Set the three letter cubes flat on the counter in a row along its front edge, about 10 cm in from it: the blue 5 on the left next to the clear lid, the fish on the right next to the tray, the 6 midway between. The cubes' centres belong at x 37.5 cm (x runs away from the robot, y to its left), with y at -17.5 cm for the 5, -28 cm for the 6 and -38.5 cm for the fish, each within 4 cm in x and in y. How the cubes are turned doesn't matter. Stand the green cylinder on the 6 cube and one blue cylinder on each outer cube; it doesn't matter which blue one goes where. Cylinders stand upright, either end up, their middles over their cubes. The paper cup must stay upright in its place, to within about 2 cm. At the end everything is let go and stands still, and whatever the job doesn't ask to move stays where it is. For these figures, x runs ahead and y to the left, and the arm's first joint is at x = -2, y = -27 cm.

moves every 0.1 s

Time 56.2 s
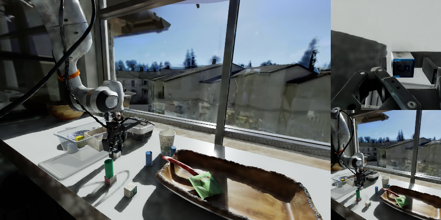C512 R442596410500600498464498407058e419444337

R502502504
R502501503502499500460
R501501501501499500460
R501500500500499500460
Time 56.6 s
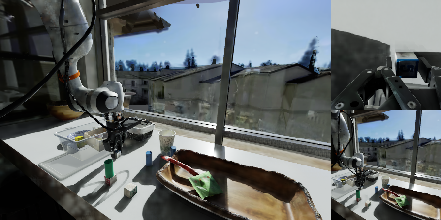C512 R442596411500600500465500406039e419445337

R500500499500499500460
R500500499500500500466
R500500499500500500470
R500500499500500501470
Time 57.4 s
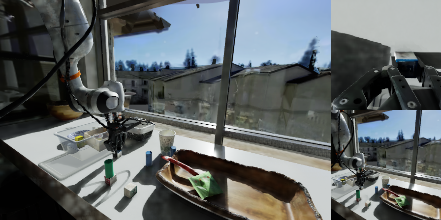C512 R443596411500600500465500406030e419445337

R497500500
R497500500
R497500500
R497500500
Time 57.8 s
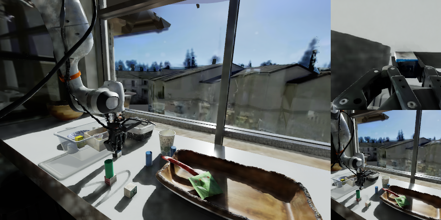C512 R443596411500600500465500406030e419445337

R498500500
R498500499
hold
hold
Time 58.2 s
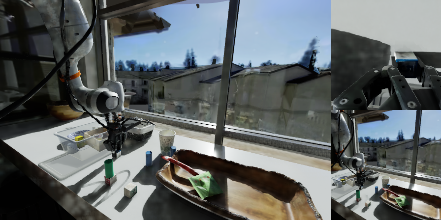C512 R442596411500600500465500406030e419444337

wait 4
R500491498
R500481497
R496472487500503499490
R491463478500505499490
R486464465500507499490
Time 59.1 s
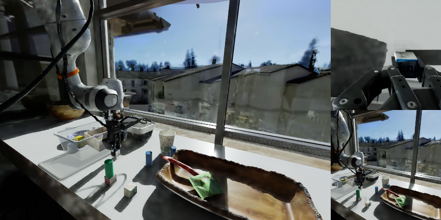C512 R442594410499600500464500407030e419443335

R481468456500508499490
R479474452500508499490
R478480450500509499490
R479485451501509499490
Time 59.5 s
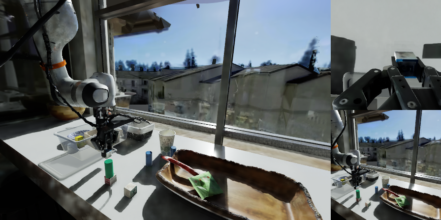C512 R435588396498600498458497409030e415435325

R480488453502509498490
R486489467503507498490
R489496473503506498490
R491500478503505498490
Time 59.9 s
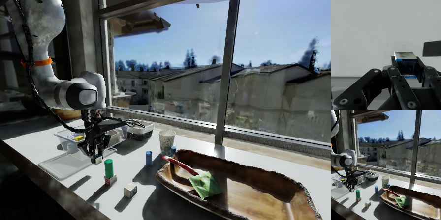C512 R431588384498600497454497411030e413431320

R492505481503505498490
R493505484503505498490
R496506491502504498490
R498506498502503498490
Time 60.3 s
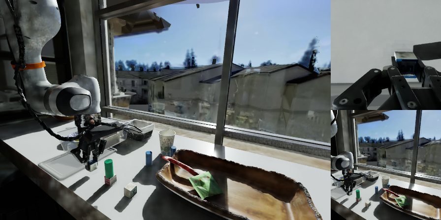C512 R428592378499600498452497413030e412431320

R501507503502502498490
R502508505502502498490
R502509506502502499490
R502510506502502499490
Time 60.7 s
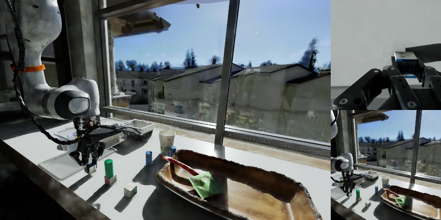C512 R428594377499600498451497413030e413432322

R503510507502502499490
R503507508502502499490
R503504509502501499490
R503501510502501499490
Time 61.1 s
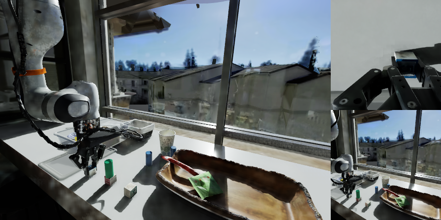C512 R428596377499600498451497413030e413433324

R503500510502501499490
R503499510502501499490
R503499510502501499490
R502500508
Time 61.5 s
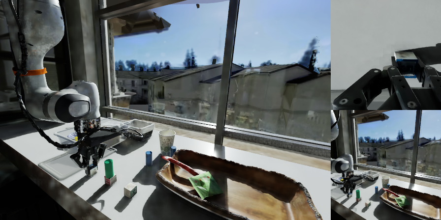C512 R428596378499600499451499413030e413434324

R501500505
R500501502
hold
hold
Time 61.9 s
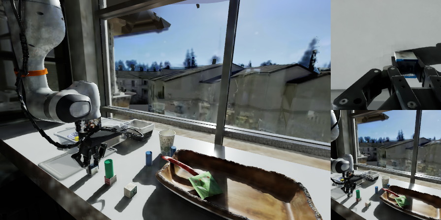C512 R429596379499600499450499413030e413434325

hold
hold
hold
hold
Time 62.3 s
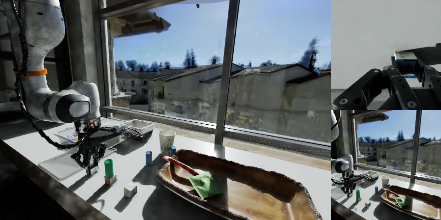C512 R428596379500600499450499413030e413434325

hold
R501499500500500499527
R501499500500500499527
R500498500500500500527
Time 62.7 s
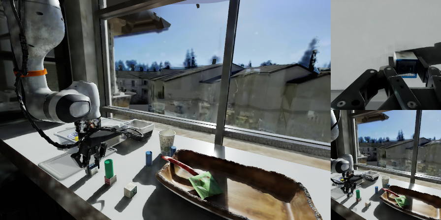C512 R429596379500600499450500414043e413434325

R500497500500500500518
R500486499500500500508
R500475499
R512463502500505500500
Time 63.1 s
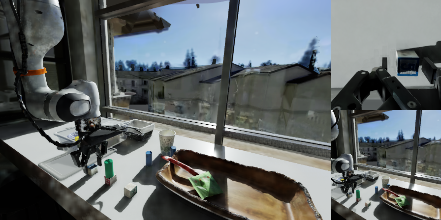C512 R429594380500600500449500414056e413433323

R522454504500509500500
R534458506499512501500
R541465507499513501500
R543474507499513501500
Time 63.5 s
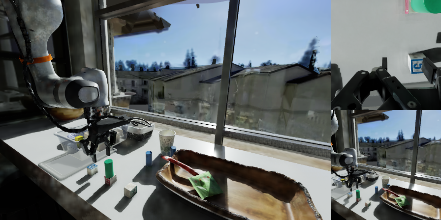C512 R439584384501600501440502420056e413429316

R544483507499513501500
R543489508498514502500
R542492510498514502500
R543496512498514503500
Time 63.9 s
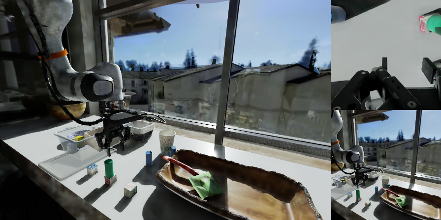C512 R453579386502600501430503428056e416430315

R544499514498514503500
R544502514498513503500
R545503514498513502500
R543504514498513502500
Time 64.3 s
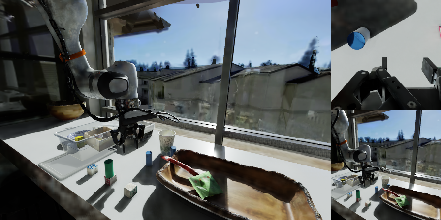C512 R467578390503600501422503438056e419432319

R539504513499512503500
R530505512499510503500
R525505510499508503500
R519504508498506503500
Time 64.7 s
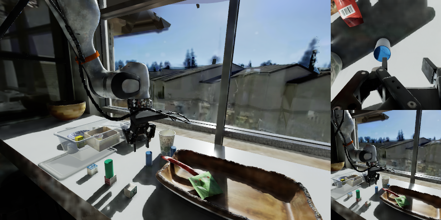C512 R477578393503600501416503445056e422435323

R515504507498504503500
R513503506499504503500
R511503505499503503500
R509503503499503504500
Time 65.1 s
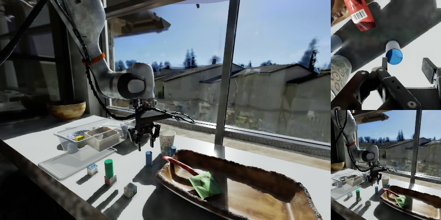C512 R481579395503600501415503448056e424437325

R508503503499503504500
R508503503499503504500
R507502503499502503500
R504502502499501503500
